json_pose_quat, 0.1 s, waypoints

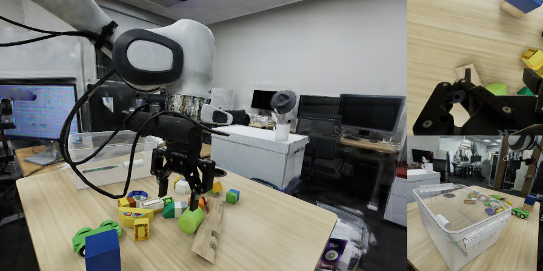R 415 -354 135, -14 -2 -99, -9 100 0, 78. Camera 147 -606 371, 79 57 -24, 60 -80 5
{"arm": {"position": [0.415, -0.354, 0.135], "rotation": [0.070, 0.044, -0.997, 0.006], "gripper": 0.078}}

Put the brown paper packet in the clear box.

{"arm": {"position": [0.496, -0.392, 0.093], "rotation": [0.137, 0.206, -0.969, -0.006]}}
